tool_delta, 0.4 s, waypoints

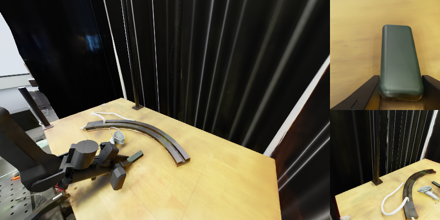R -171 414 296, 63 51 58, 68 0 -73, 28. Camera 421, -1 49 87, 100 2 0

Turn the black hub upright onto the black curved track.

R521500486500500500497
